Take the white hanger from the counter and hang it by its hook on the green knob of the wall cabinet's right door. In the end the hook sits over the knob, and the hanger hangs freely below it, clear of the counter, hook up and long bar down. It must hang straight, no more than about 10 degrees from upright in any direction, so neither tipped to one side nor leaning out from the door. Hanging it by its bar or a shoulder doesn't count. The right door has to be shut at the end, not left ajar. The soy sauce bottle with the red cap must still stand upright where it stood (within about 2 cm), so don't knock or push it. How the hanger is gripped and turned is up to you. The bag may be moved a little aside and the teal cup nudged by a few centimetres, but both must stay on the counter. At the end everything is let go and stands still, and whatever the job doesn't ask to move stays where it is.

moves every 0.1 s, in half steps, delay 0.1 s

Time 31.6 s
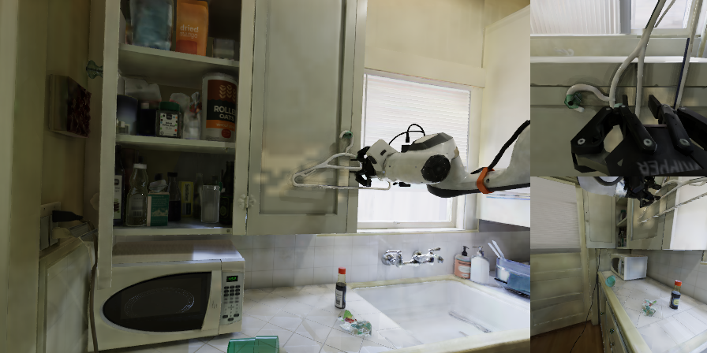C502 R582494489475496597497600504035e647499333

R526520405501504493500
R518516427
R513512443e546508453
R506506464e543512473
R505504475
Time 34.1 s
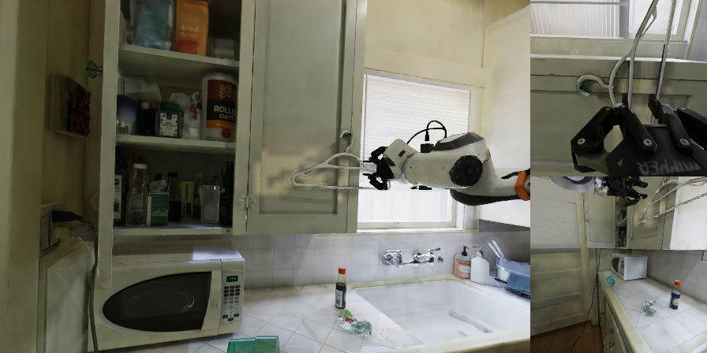C502 R586496473476496597501600504035e657498318

hold
hold
hold
hold
hold
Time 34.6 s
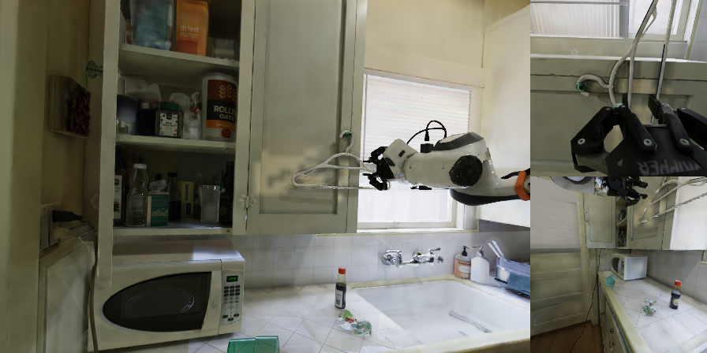C502 R586496473476496597501600504035e657498318

done
